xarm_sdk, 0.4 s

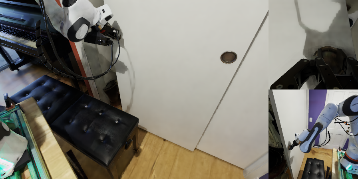R 666 227 167, 65 22 -72, -36 93 -4, 32. Camera 219 -487 548, 44 57 -70, 76 -65 -5
arm.set_servo_cartesian([665.6, 226.9, 166.7, -177.0, 43.5, -157.0])
arm.set_gripper_position(309)

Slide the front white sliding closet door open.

arm.set_servo_cartesian([647.4, 325.2, 188.9, -188.9, 45.1, -165.5])
arm.set_gripper_position(314)
